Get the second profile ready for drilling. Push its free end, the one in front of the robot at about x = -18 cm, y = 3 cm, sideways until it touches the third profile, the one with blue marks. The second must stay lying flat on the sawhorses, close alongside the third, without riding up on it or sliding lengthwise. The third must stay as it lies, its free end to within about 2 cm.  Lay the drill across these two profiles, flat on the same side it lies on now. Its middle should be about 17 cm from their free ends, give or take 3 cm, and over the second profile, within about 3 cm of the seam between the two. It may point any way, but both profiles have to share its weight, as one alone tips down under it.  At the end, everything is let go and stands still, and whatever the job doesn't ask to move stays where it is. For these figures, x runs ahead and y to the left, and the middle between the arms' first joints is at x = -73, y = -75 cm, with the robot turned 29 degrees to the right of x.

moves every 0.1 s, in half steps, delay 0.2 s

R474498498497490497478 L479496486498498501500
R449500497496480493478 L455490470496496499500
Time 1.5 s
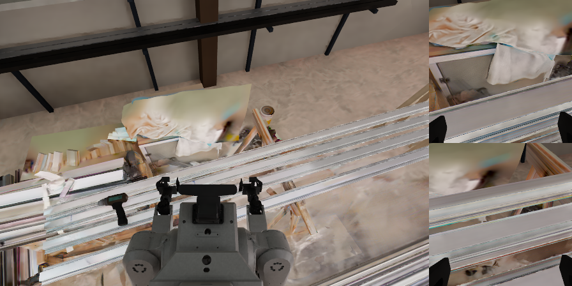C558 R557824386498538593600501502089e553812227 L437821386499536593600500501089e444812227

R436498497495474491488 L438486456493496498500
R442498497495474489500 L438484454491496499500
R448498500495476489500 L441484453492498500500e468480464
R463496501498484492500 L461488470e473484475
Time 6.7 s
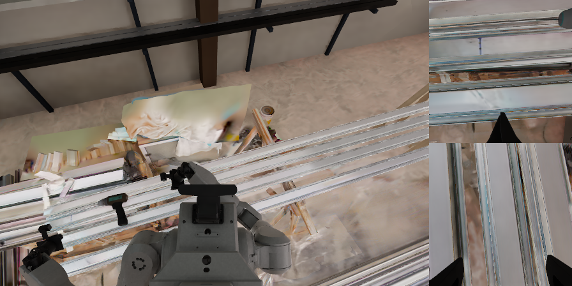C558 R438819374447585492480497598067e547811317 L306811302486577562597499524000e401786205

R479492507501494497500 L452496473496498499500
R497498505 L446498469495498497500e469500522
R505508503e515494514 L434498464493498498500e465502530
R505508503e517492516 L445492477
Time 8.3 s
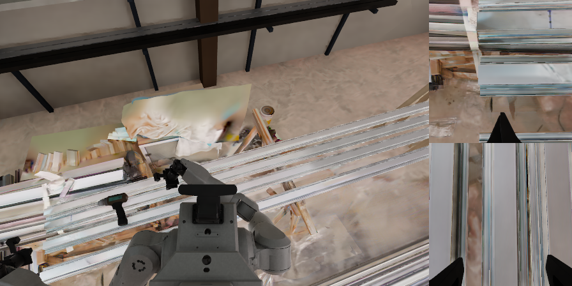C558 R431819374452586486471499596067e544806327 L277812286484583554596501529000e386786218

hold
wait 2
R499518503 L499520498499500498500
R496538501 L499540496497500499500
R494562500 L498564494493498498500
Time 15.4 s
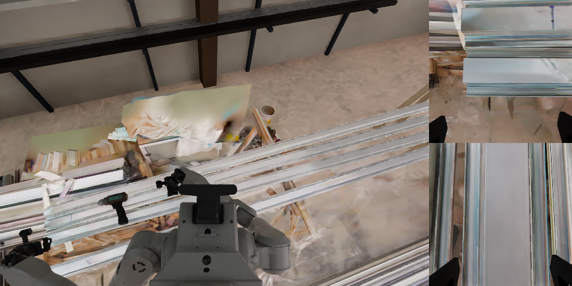C558 R428847375451586486471499596074e542809320 L279822296484585550596501528089e386791225

R528418502 L529432527509500501500
R534426502 L512476511
R537446499 L503504497
R526472502
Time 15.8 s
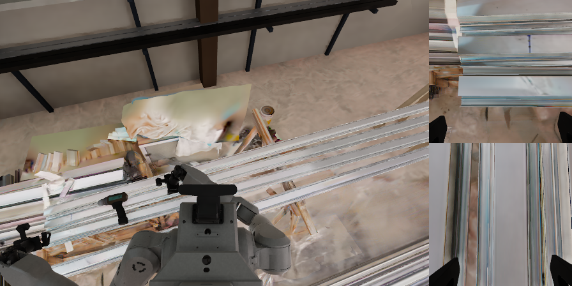C558 R431835374451586485470500595074e546808323 L284809301483582555596501528089e387791224

R523480499
R524482495
R525478492e516506491 Le503508510
R524484497e512506490 Le504510511
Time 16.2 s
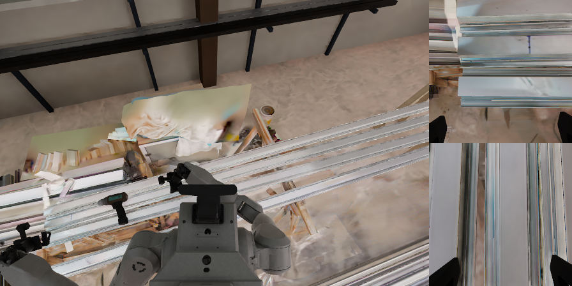C558 R436829373452586485470499595074e550807325 L284809301483582555596501528089e387791224

R516486497
R514492491
R512494492
R513494494
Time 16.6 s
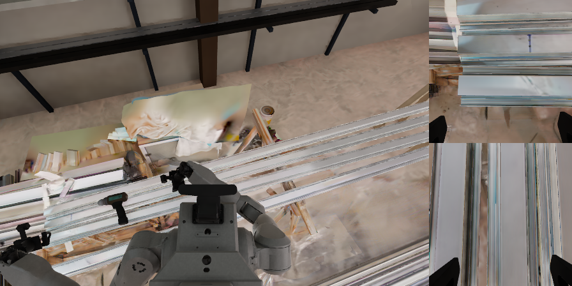C558 R439824373451586487471498596074e553808324 L284809300483582554596501529089e387792225

R513492494
R511494495
R508498498 Le504508511
Le504508511
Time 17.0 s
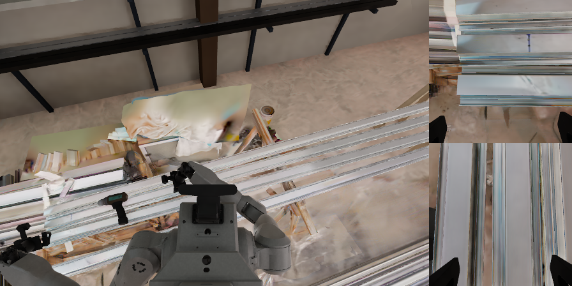C558 R441823372451586486471499596074e555808324 L284810300484582554596500528089e387792226

hold
hold
hold
hold
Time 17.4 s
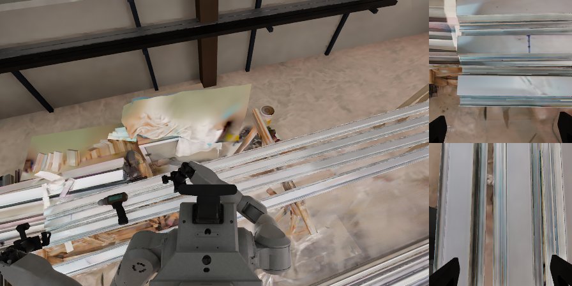C558 R442823372452586486471499596074e555808324 L284809300483582555596500529089e387793227

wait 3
L501500504e500500500
L502498512501502504500e501500497
L503492524504502507500e503500495
L509488537505502511500e505498490
